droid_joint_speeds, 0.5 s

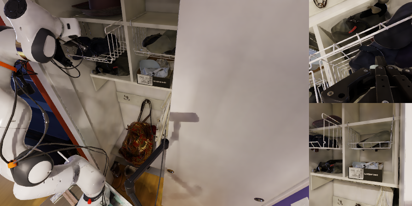R joints 1 -37 14 -87 17 103 23, 350 222 288, 70 35 -63, -12 92 38, 0. Camera -68 -495 575, 62 42 -66, 57 -82 0

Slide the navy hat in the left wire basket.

[0.16, 0.14, -0.07, 0.11, -0.10, -0.06, -0.64, 1.00]
